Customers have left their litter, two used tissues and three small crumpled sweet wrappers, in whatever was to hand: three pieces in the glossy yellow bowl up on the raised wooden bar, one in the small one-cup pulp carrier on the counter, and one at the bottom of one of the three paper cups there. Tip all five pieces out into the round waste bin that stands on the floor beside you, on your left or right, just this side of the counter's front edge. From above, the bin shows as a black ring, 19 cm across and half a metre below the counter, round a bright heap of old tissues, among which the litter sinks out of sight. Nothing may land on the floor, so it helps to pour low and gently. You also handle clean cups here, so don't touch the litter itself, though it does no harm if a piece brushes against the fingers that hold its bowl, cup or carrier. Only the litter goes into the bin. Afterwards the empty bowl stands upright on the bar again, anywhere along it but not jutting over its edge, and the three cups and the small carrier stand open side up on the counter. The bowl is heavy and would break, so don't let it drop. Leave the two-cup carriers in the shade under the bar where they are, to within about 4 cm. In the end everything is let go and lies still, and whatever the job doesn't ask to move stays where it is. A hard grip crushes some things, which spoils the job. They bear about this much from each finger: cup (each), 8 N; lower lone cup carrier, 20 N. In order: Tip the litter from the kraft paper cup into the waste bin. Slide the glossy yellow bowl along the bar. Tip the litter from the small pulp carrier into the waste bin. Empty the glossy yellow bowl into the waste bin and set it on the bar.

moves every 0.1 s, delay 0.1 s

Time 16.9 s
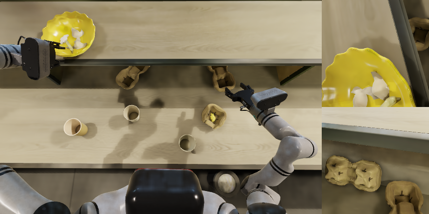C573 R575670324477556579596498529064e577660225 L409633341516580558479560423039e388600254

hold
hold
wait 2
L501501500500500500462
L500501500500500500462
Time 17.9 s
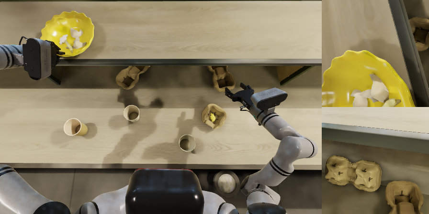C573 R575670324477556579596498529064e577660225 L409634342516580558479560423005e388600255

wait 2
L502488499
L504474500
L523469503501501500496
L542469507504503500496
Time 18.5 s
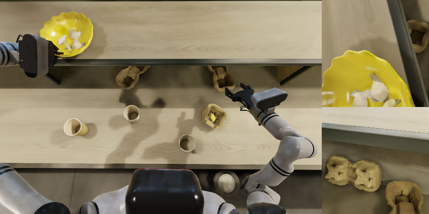C573 R575670324477556579596498529064e577660225 L411630340515582555480557420005e390597257

L560480506503505501496
L569490506502504500496
L575493506503505500496
L574492507503505500496
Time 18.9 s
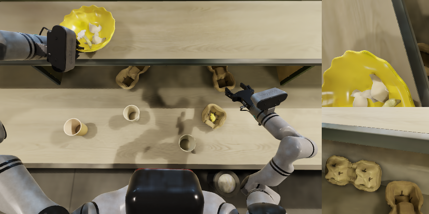C573 R575670324477556579596498529064e577660225 L438625341517582555477558422005e401593266

L574492506503506500496
L574492505503505500496
L575493505502505500496
L575493505502505500496
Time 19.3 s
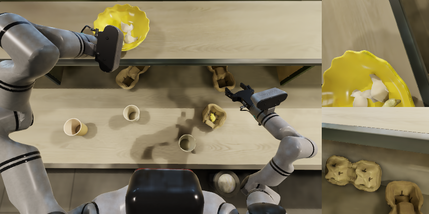C573 R575670324477556579596498529064e577660225 L462624341519582554474558423005e414592273

L569496505503505499496
L563500504503505499496
L540513503502503499496
L522523503
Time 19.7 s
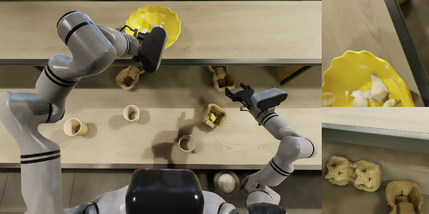C573 R575670324477556579596498529064e577660225 L487626341522581554470558424005e431591278

L507521504
L504511503
L504503502
L503501501
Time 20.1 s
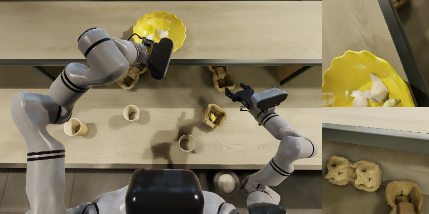C573 R575670324477556579596498529064e577660225 L490633342522581555470559425005e432596278

L502500501
L502500500
L502500500
L502500500
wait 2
R505507490501497499474 L501500500500500500528
R510513479501495497474 L501500500500500500528
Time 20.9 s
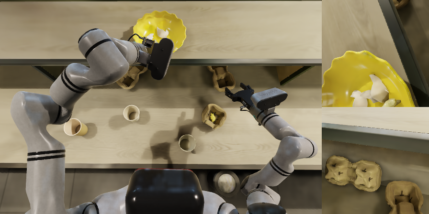C573 R575670324477556579595497530060e577660224 L490634342523580555470559425007e432596278

R519526461501493496484 L497487494500500500521
R523533449502489495500 L494475487500500500505
R528538443497492498500e508494451 L487463482
R527536443495494498500e511490459 L481459478
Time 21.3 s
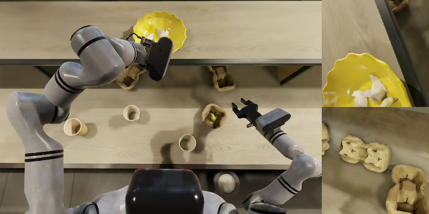C573 R582681307470556577589489543039e578660210 L489628338523581554470559425031e430593278

R521528453491496499500 L459465475
R514522463486499501500 L440474474
R507516471496488494500 L423488477
R504516472507477489500 L421495478
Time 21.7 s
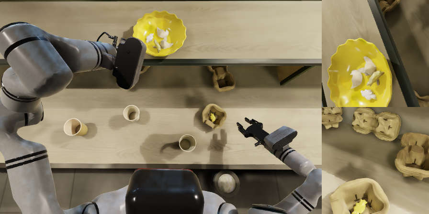C573 R589691290465565567585492552039e583656200 L471616328524580554469559426031e418588273

R502511479507481492500 L419504480e434507461
R501506487505488495500 L420510482e436509452
R500503495503494498500 L425512485
R500502498 L431516487500497501500
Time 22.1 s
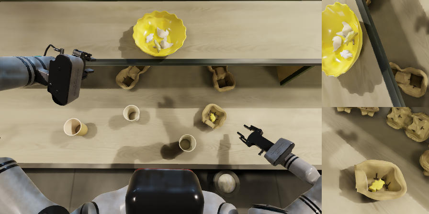C573 R589696282457564564568477569039e586654197 L441617320524580555468560426031e394592260

L450514491
L467510494
L485504497e491500485
L494500499e495497491
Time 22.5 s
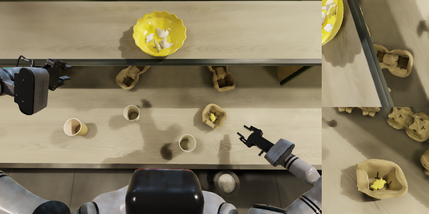C573 R589696282456564563568477570039e586654197 L423622317523580555469559426031e384598249

L497498500
hold
hold
hold
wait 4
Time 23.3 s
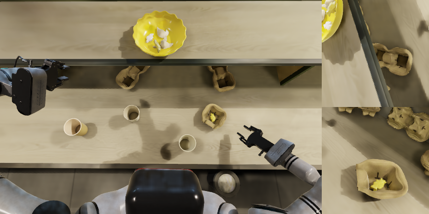C573 R589696282456564563568477570039e585654197 L422622317522580555470559425031e383597247

R489500503501498500507
R478500505502497500507
R463501510504495500505
R453502512505494500500
R448502513505494501500
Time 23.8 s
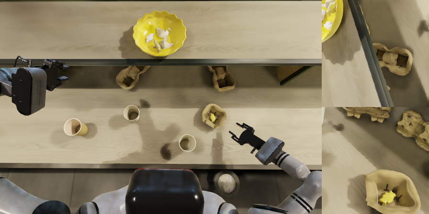C573 R578696285453562563563474573045e581657198 L422622317522580555470559425031e383597247

R448502514505494501500
R452504514505494501500
R457505514505494501500e484505499
R476514512503497500500e495501498
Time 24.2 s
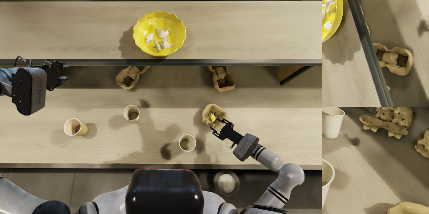C573 R555698292445556562555468578046e571661199 L422622317522580555470559425031e383597247

R494522510
R502522507
R502517506
R502509504e509497499
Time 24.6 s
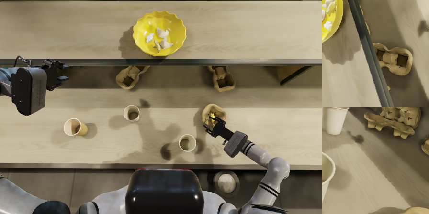C573 R554705294445556562554467577046e570662200 L422622317522580555470559425031e383597247

R500502502e509497497
R503500500
R502501500
hold
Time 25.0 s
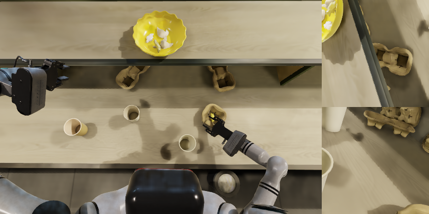C573 R554707295445556562554467577046e571661199 L422622317522580555470559425031e383597247

hold
R501500500500500500470
R501500500500500500470
R500500500500500500480
Re509496495
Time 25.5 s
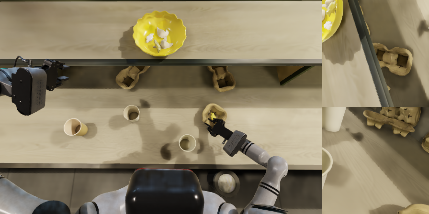C573 R554707295445556562554467577020e572661199 L422622317522580555470559425031e383597247

Re509496495
R503500499
R500500500500500500506
R498501500
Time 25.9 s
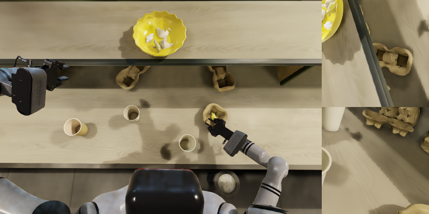C573 R555707295445556562555467577020e573660198 L422622317522580555470559425031e383597247

hold
hold
hold
hold
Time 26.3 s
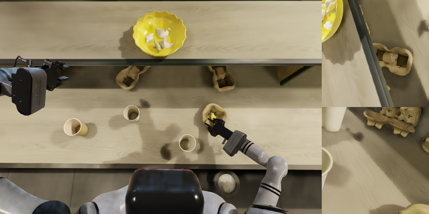C573 R554707295445556562554467577020e574660198 L422622317522580555470559425031e383597247

hold
R500486500
R499473500
R492453499503499503500
R485439498505498506500
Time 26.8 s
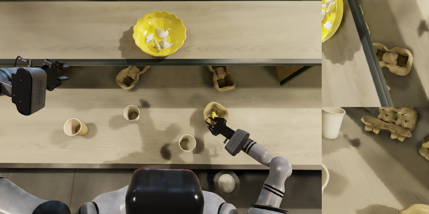C573 R553698295444555563555468577020e576659197 L422622317522580555470559425031e383597247

R477433500506497507500e514493497
R472432502506497507500e515494502
R469432506506496507500
R466433509506495506500
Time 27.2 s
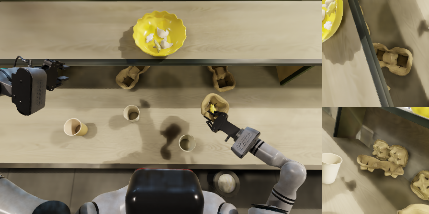C573 R544671296437543565557469576020e581657198 L422622317522580555470559426031e383597247

R463434512506493505500
R461435514506493504500
R459436517506493503500
R459437520505492503500
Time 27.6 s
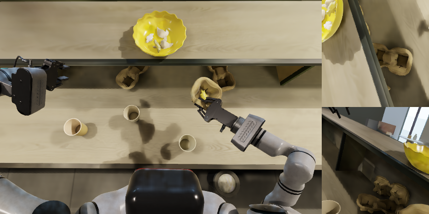C573 R528644302429533562555470578020e589653214 L422622317522580555470559426031e383597247

R456441526504493504500
R453445530504495506500
R450451535502497509500e475483563
R449456539500499511500
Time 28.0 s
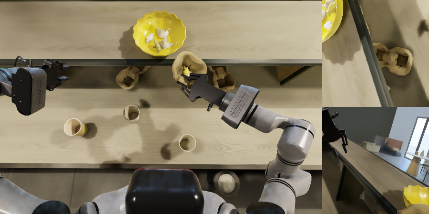C573 R511621314422525558552473581020e591645241 L422622317522580555470559426031e383597247

R446463542499500513500
R445467545499502514500
R445473547496503516500
R445475548496503517500
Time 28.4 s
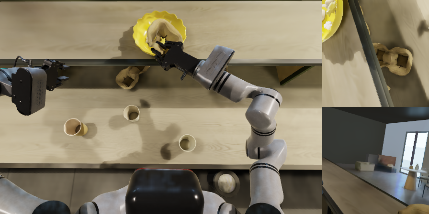C573 R491607333421511560558486580020e575641260 L422622317522580555470559426031e383597247

R451482544496503515500
R455485538496503513500
R468490526497502509500
R477492516498501507500
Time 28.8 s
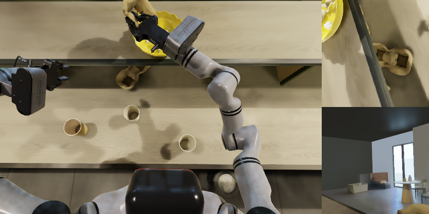C573 R472601353423498564564504577020e557638267 L422622317522580555470559426031e383597247

R489495508499501504500
R495498500e500498502
R498498499e504498501
hold
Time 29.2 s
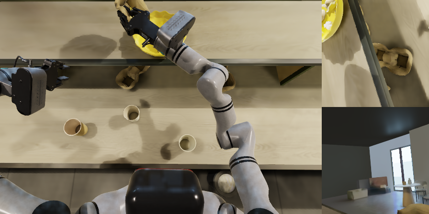C573 R469600355424496565564507576020e553637268 L422622317522580555470559426031e383597247

hold
hold
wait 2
R503497498493500505500
R506494497487499511500
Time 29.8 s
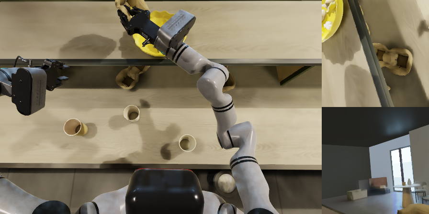C573 R470599355424497565564510576020e554637268 L422622317522580555470559426031e383597247

R510489496481499516500
R511489495475498520500
R513489497476499520500
R513492499476499520500e505497502
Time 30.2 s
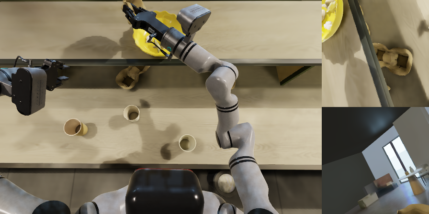C573 R476595354424496565553555565020e553637268 L422622317522580555470559426031e383597247

R513494502477499519500e508496503
R517495505479499518500
R518498508479499517500
R517501509479499517500
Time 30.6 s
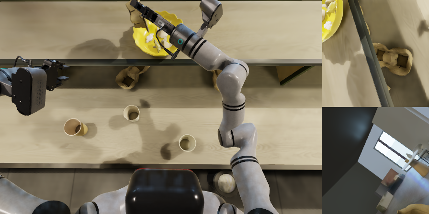C573 R481593355424496565534583545020e554636268 L422622317522580555470559426031e383597247

R516501509479499517500
R515502509479499517500
R515502510480499516500
R515503510480498516500
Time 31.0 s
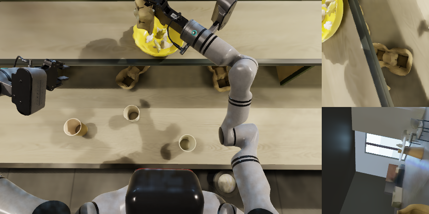C573 R488594359424497565509598515020e555635269 L422622317522580555470559426031e383597247

R515503510480499517500
R515504510480499517500
R511504507484499513500
R508503506488499510500
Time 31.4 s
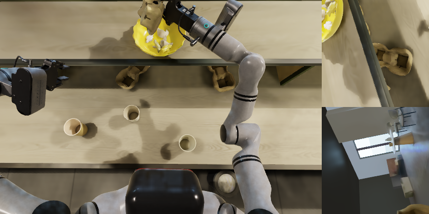C573 R494596363424497565484598486020e556634270 L422622317522580555470559426031e383597247

R503500502495499505500
hold
hold
hold
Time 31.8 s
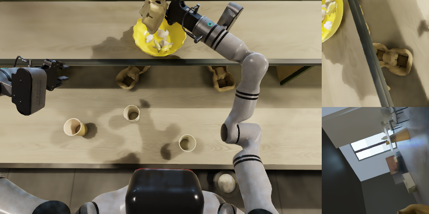C573 R496597364424496565477595479020e556634270 L422622317522580555470559426031e383597247

hold
R505497491505501496500
R509495482509501492500
R518498468515502487500
R524499457521502482500
R531504447527502476500
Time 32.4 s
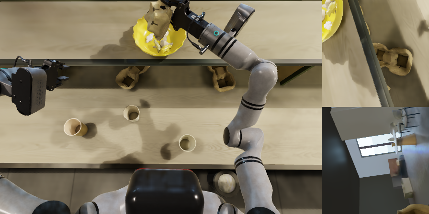C573 R500593353424495565492600497020e561638266 L422622317522580555470559426031e383597247

R534509439531502472500
R537518440530501472500
R538527442528500471500
R538539448524499472500
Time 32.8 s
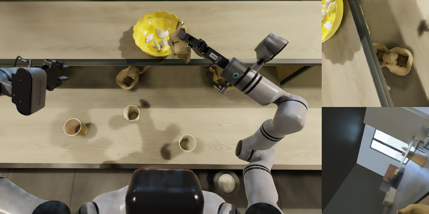C573 R515599325423499564537581546020e574648252 L422622317522580555470559426031e383597247

R537548453521497472500
R534559464514496474500
R531564472509496477500
R528569479505496479500
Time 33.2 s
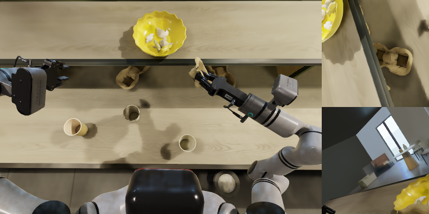C573 R527618310421512560558549565020e583654236 L422622317522580555470559426031e383597247

R526571484503496480500
R524572486503496480500
R525572487504497480500
R525572488505497479500
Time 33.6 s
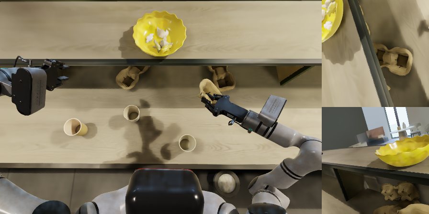C573 R537647303424532557565522573020e582658223 L422622317522580555470559426031e383597247

R525572488506497478500
R525572488508497478500
R526572488510497478500
R523568491510498480500
